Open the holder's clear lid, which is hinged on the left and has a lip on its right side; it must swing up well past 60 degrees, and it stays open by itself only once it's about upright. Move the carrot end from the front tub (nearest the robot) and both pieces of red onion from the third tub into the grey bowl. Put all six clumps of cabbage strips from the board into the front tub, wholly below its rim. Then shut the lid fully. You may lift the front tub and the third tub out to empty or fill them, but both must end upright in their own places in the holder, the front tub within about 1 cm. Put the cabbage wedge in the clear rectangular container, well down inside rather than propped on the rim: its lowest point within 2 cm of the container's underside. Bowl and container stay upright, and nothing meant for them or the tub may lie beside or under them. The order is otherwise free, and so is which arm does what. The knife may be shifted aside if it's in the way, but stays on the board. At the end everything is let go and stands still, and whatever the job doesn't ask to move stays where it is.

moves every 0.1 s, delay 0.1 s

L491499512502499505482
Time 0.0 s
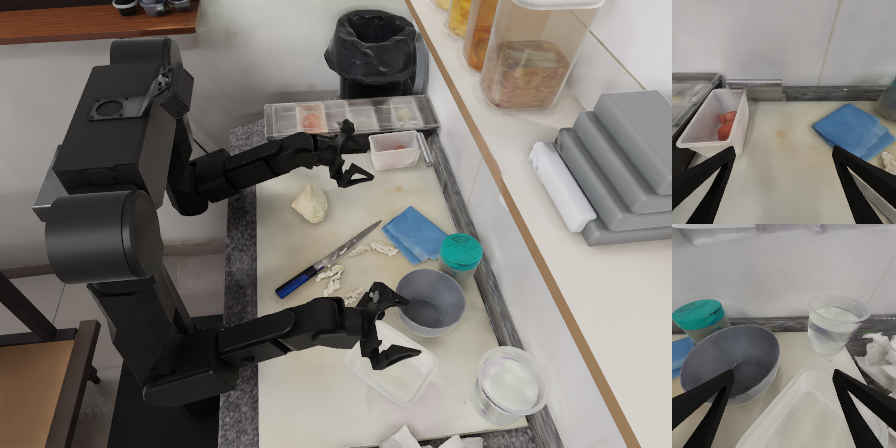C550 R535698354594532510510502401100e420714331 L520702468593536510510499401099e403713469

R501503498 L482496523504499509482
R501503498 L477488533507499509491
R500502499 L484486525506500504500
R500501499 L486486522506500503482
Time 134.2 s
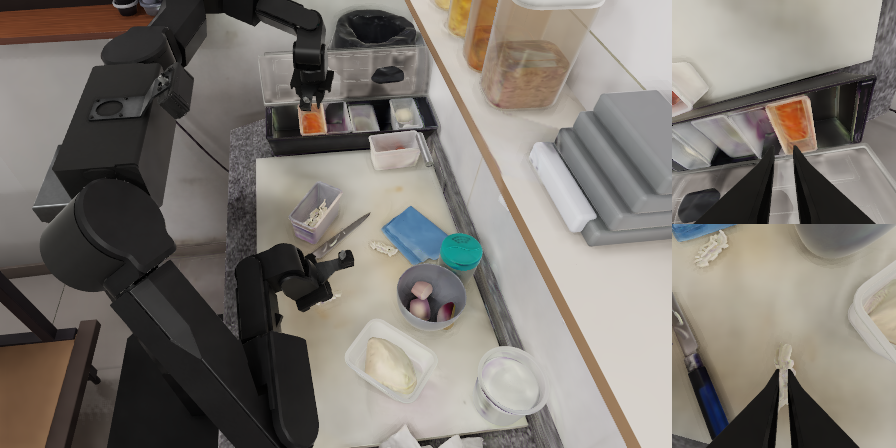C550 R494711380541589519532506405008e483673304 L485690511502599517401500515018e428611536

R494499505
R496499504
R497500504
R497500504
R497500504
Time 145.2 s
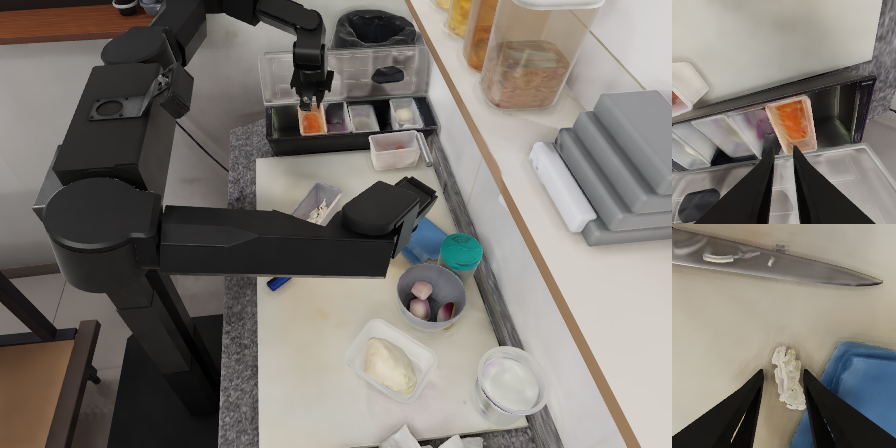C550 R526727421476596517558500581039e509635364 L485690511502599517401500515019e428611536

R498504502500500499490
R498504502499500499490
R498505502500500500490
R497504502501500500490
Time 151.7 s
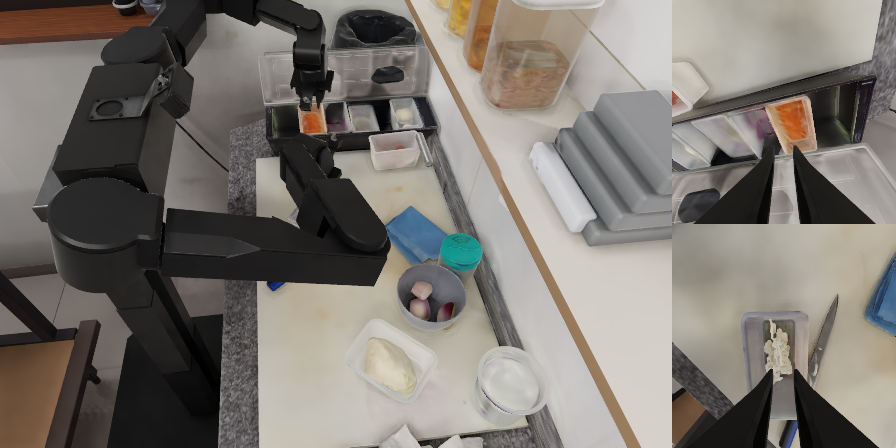C550 R490704443511597520586501450021e508643365 L485690511502599517401500515019e428611536

R500494504
R500494504
R500494504
R499496503
R499497502
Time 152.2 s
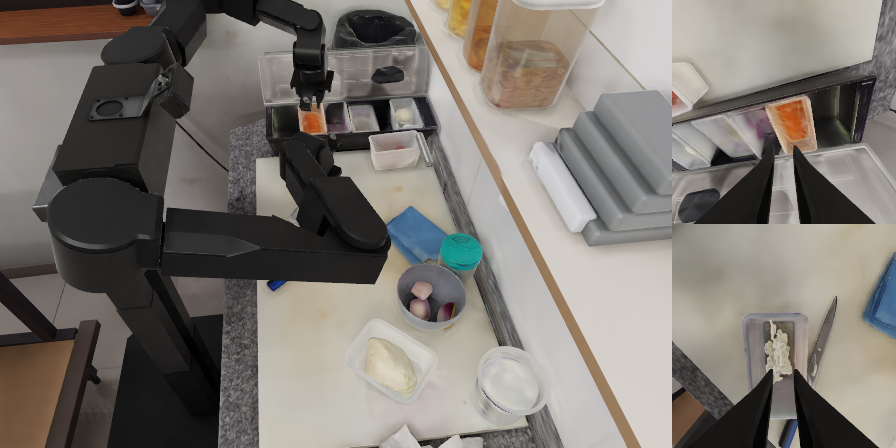C550 R490703443511597520587500450021e508642365 L485690511502599517401500515019e428611536

hold
hold
hold
hold
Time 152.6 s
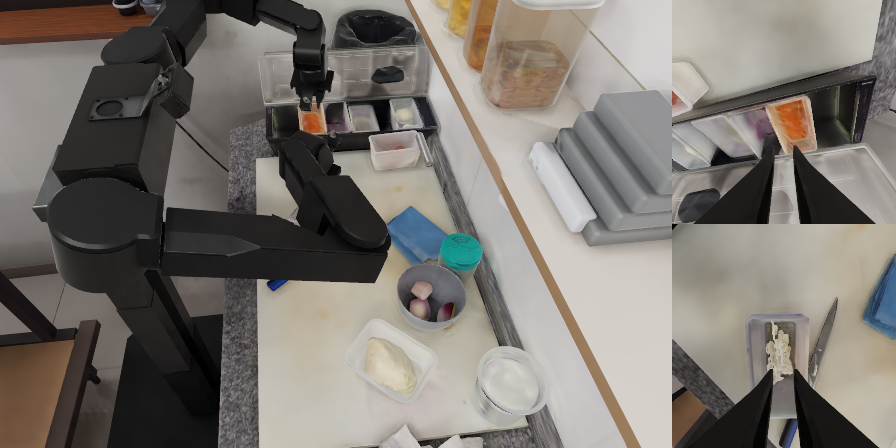C550 R490702444511597521587500450021e508642364 L485690511502599517401500515019e428611536

hold
R504498486501500499504
R507497471502500499500
R512497459502501499500
R513499469
R508497474502500498506
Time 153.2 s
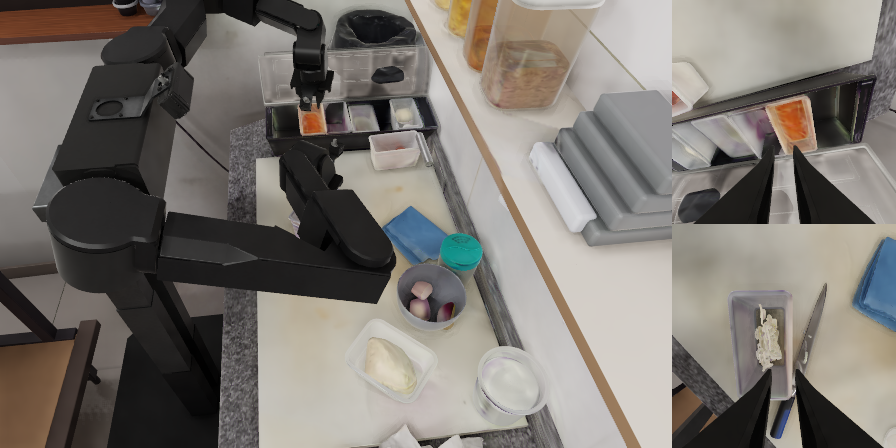C550 R491701433512597522586501450024e509642355 L485690511502599517401500515019e428611536

R507495472503498498506
R511496459
R513498469501503499500
R508497474502501498505 L500502486500502500500
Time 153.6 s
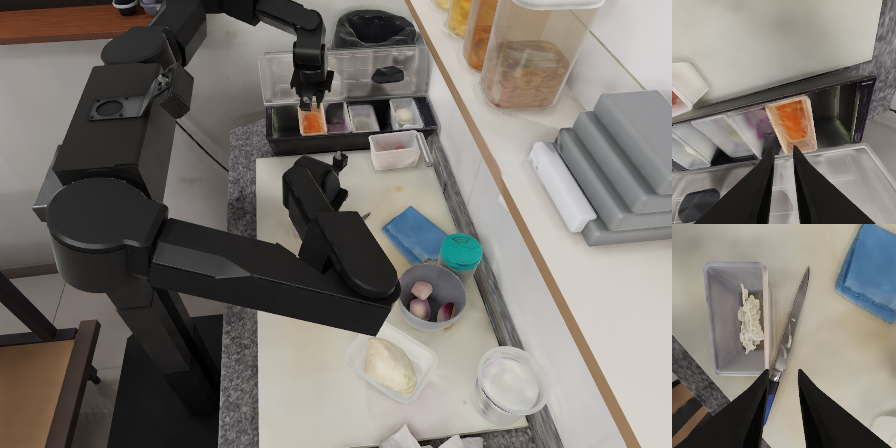C550 R494700422513596524587501451029e509640341 L485690511502599517401500515019e429611536

R506497471503499498505 L500504472500504500500
R511497458 L497507462500507501500
R512498468 L498505469500508501500
R509496474502501499505 L497506469499508502500
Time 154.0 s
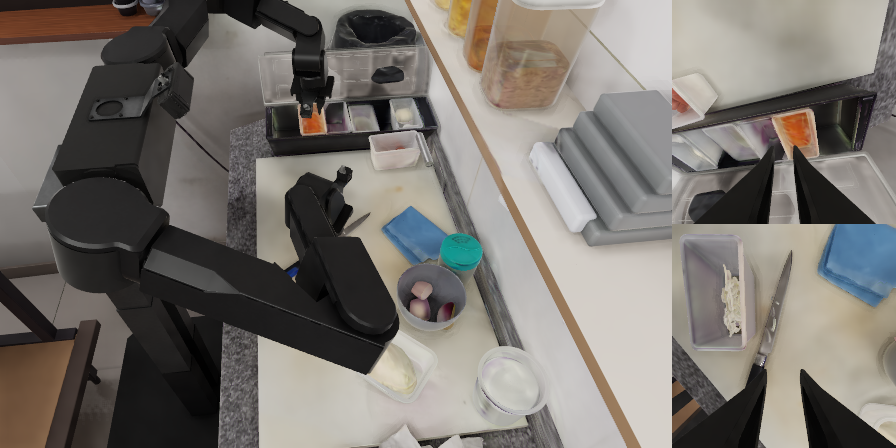C550 R497699411514595526587501451033e507638327 L486690504505598518401502517019e432611536

R507496472503499499505e487500459 L497508467499506502500
R512497457502502499500 L497509458500508502500
R510501468501503499500 L496506469500507502500
R503502472501502500505 L495506470499507502500
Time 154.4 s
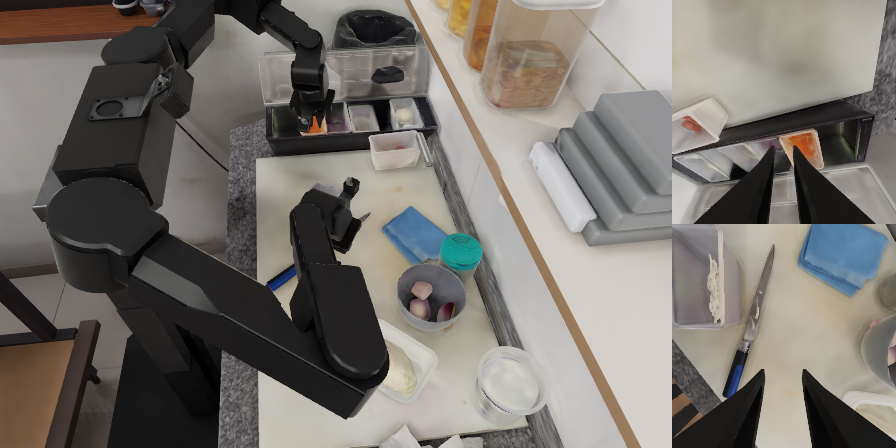C550 R501696400517594530587500452037e502636312 L486692493505598517402502522019e439611533

R503501471502499500505 L496507467500506501500
R509500457501502500500 L495509458500509502500
R510501467500504500500 L494506468499508503500
R506500472501502500505e478499470 L494506472499506502500
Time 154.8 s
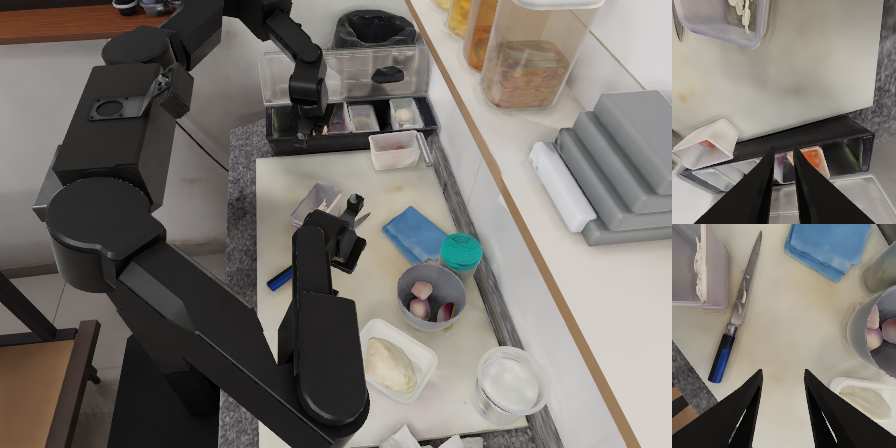C550 R503695388518593532588500452042e495634298 L486694482506598517404502527019e448612530

R505498471503500500505e474498466 L496507469500505501500
R510500456502504500500 L494508458500509503500
R508503466500504500500 L494506469500508502500
R507502471500503501505 L494506472500507501500
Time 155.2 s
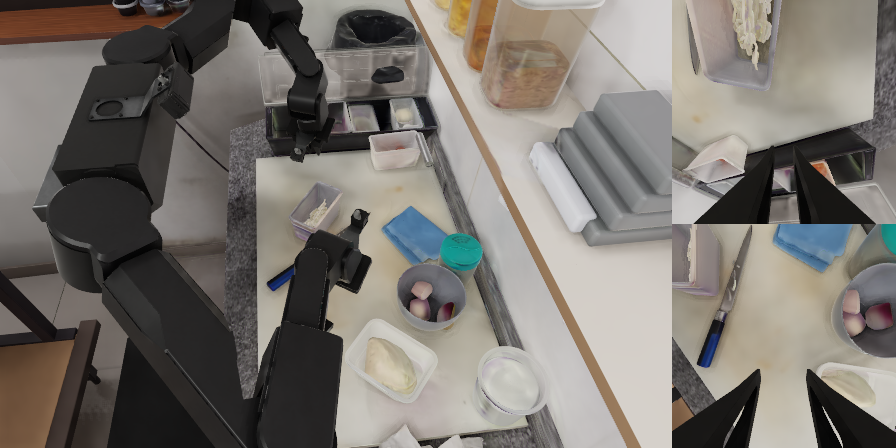C550 R505693378519592535588500453046e486631286 L486696470507598517405501532019e457613525

R507500470502500500505 L494507469500505501500
R514500455501504499500 L494508459499508502500
R514501463500506500500 L494505469499508502500
R509500484500504500500 L494505472500506502500e526499478
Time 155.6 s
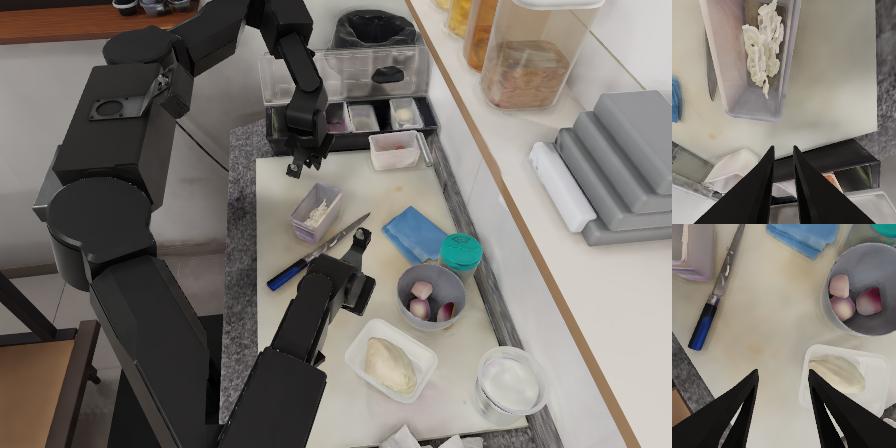C550 R506693367518591538589501454050e477628278 L485698460508598516407501537019e467615518

R503501497 L495506467500505501500e530499472
R502501498 L495506461500509502500
R502501498 L495502473500507501500
R502501498 L496503481500504501500
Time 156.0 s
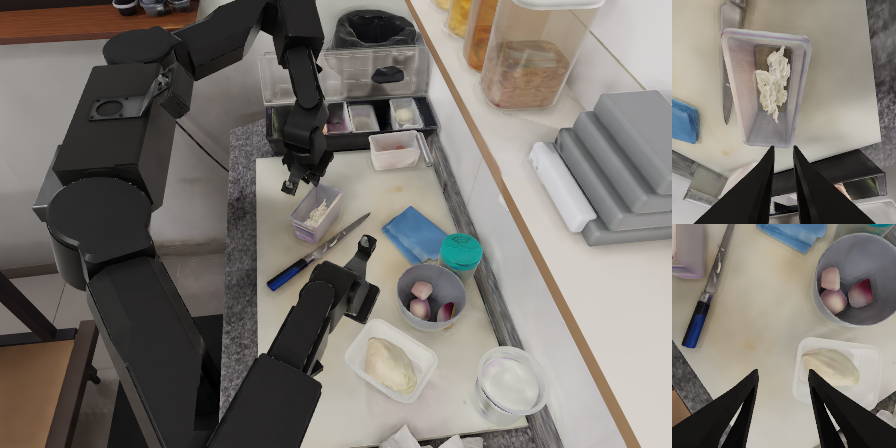C550 R507693365519591537588501453050e474627276 L485700448508598516409501542019e476616509

R502501498 L495504481500504501500
R502501498 L495504478500505501500
R501501498 L495504481500505501500e516497479
L496503485500503501500e513496483
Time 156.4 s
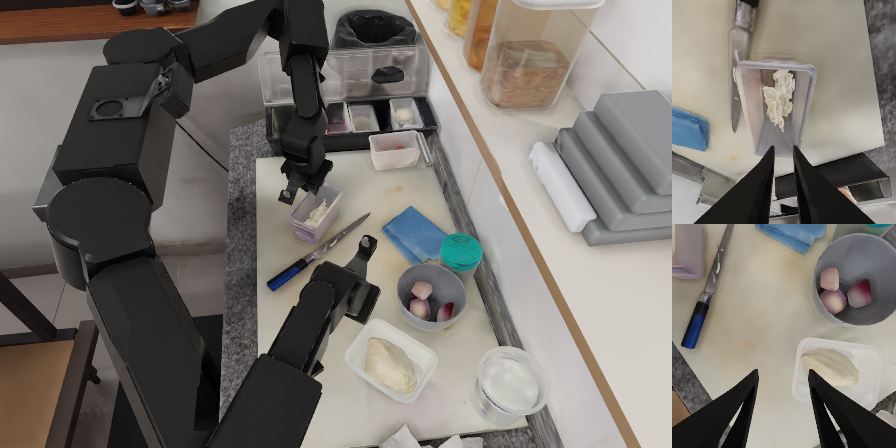C550 R507693365519591538588501453050e474627276 L484701442508598516410501544019e481617504

L498502489501504501500
L498501490
L499501490
L498501489
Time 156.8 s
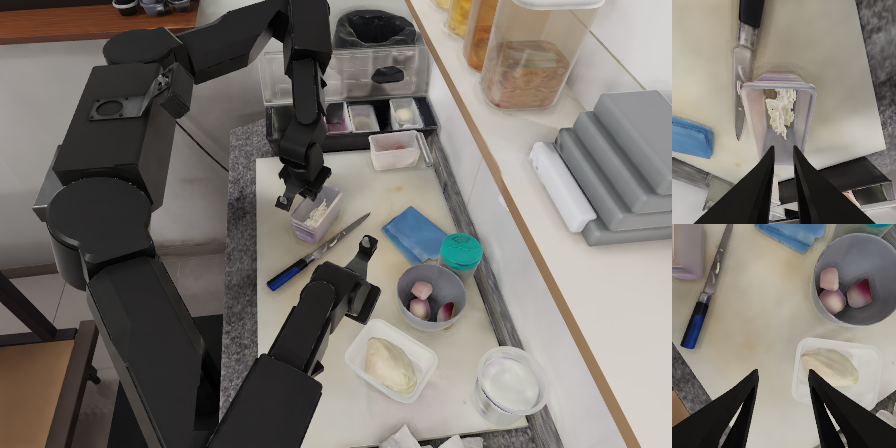C550 R508693365520591538588501453050e474627276 L484702439508599515412500547019e484617500

L499501489500503500500
L499501493
L500502495e504497493
L499502497e504497494
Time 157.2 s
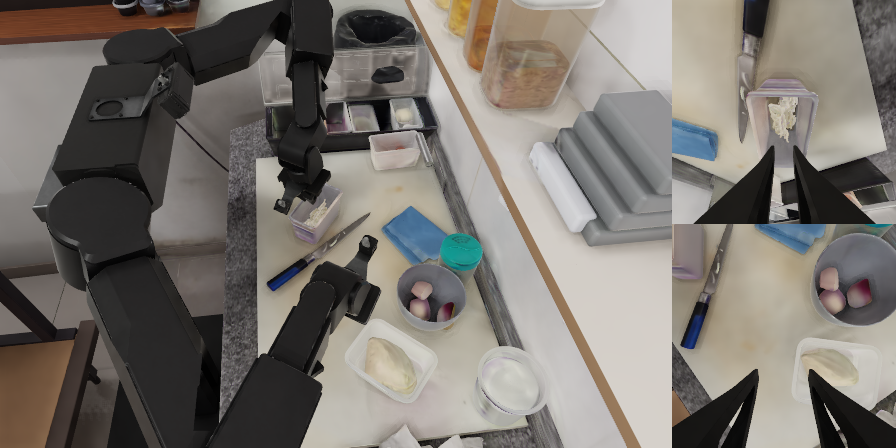C550 R508693365520591538588501453050e474627276 L483702436508599515412500548019e486617497

L500501498
L501500497
L501500497
L501500498
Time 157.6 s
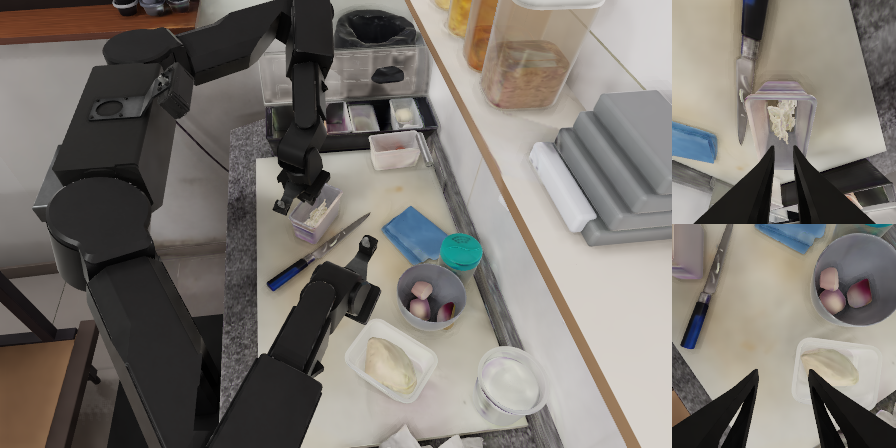C550 R508693365519591538588501453050e474627276 L483702436507599515413499548019e486616497

hold
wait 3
L502515500500501500500
L502530500500503500500
L497538501501503502500
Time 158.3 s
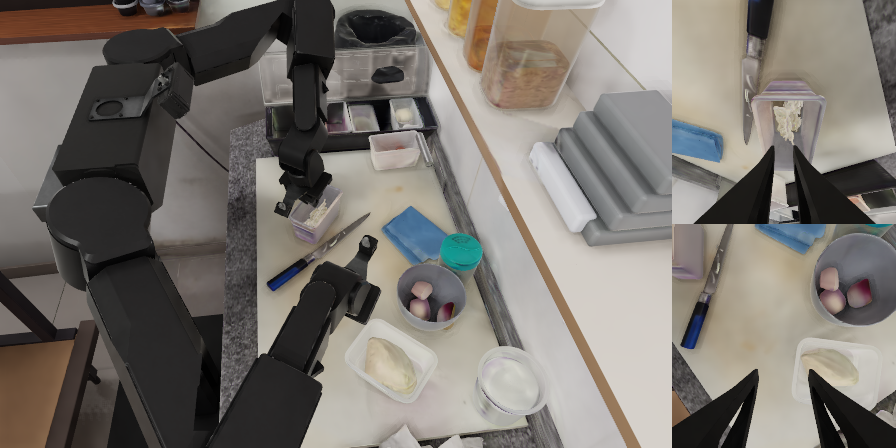C550 R508693365519591538588501453050e474627276 L485705435511598514414502551019e487618495

L494530501501501503500
L497521501e498526503
L499514500500500500517e496521506
L497510499498498501517
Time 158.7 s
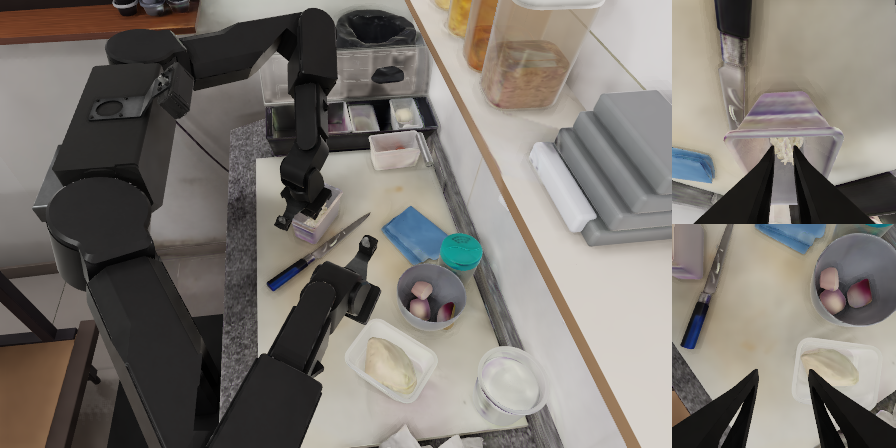C550 R508693365519591538588501453050e474627276 L484716436510598516416500554022e488626494

L500503501499498501538
L502501502500498500530
L501500502500498500522
L500500502499499500522
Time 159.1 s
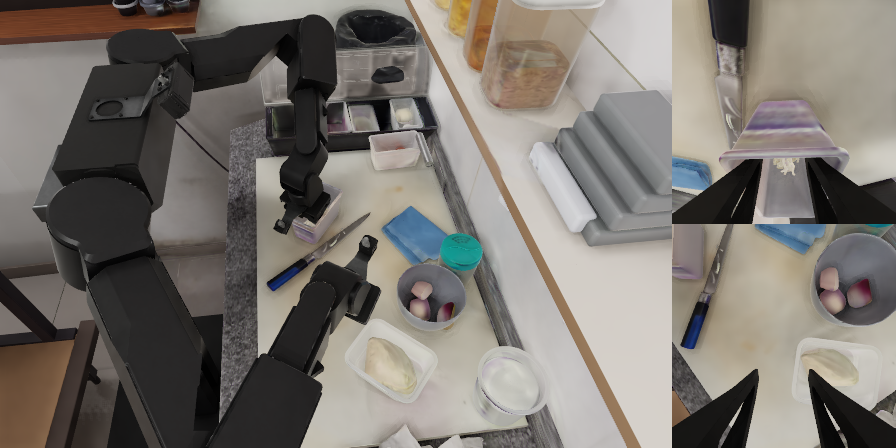C550 R508693365519591538588501453050e474627276 L483717435509598515416499554042e488629494

L501489502499499500522
L501479502500498500522
L501462502500499499522
L499451501498500499522
L498446500498501499522
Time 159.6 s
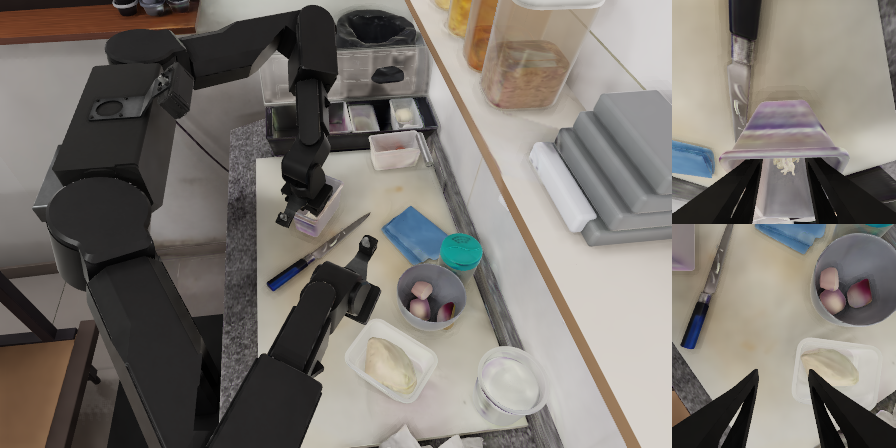C550 R508693365519591538588501453050e474627276 L484708435508598517414498551042e487623495

L497447502499501499522
L497469501499502499522
L496489501498501499522e496485502
L493500502499500501522e498495501
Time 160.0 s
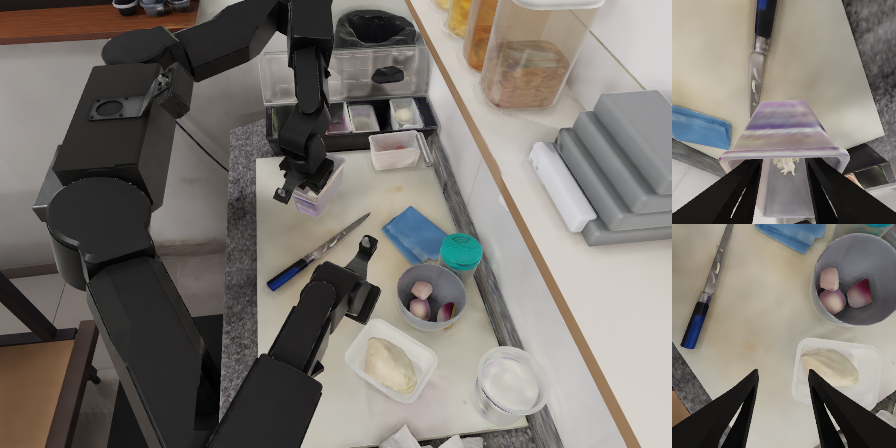C550 R508693365519591538588501453050e474627276 L485692435509598515414500552042e485609496

L494499505501502500522
L495499502500502501522
L494499502500501501522
L496499501500500500522
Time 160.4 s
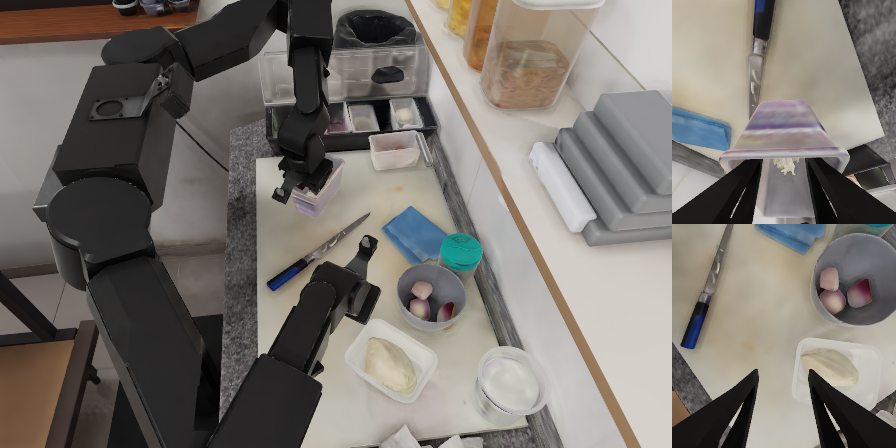C550 R508693365519591538588501453050e474627276 L485692435509598515415500552042e485608496

L497499502500500500522
L499500502500500500522
L500500501500500500522
L500500500500500500522
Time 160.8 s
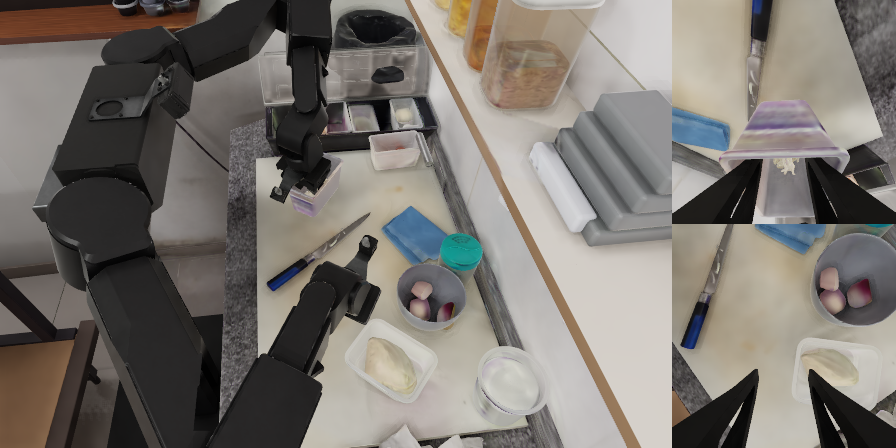C550 R508693365519591538588501453050e474627276 L484692435509598515415500552042e484609498

L500500500500500500522
L495498514493497502522
L491496527485494503522
L490494539483489503522
L490494535483490503522
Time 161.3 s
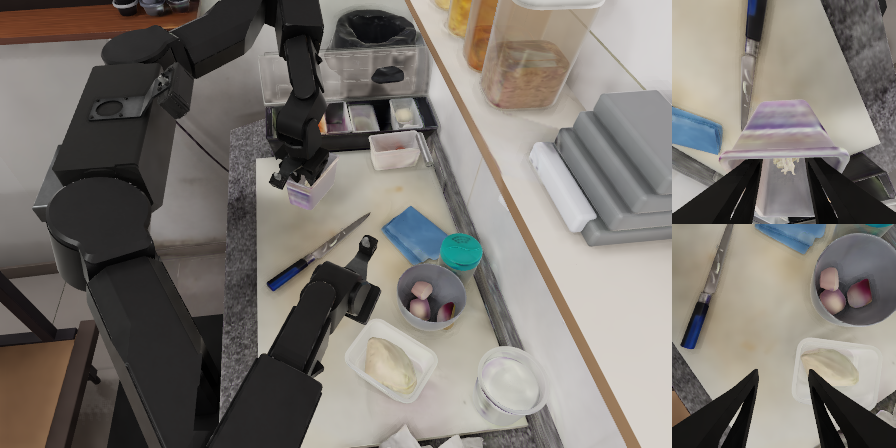C550 R508693365519591538588501453050e474627276 L481691443505600502412503548042e475609509

L494497517490495502522
L494498519490494502521
L491498522485496503522
L497499525491492501521
